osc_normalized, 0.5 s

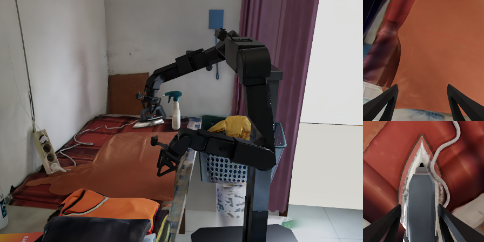R 530 -524 81, 18 14 -97, 60 -80 0, 52. L 484 251 94, 60 0 -80, 0 -100 -1, 70. Base. Camera 502 1588 787, -7 -94 -34, -100 8 0

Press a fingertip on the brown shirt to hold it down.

[0.031, 0.038, 0.004, 0.014, -0.012, 0.013, -0.40, 0.000, 0.000, 0.000, 0.000, 0.000, 0.000, -0.40, 0.000, 0.000, 0.000]
